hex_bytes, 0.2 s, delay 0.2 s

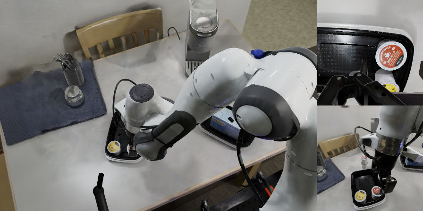R -92 1067 548, -13 99 5, -7 4 -100, 73. Camera 1159, 0 83 56, 100 0 0

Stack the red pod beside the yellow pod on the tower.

800800805800800800295
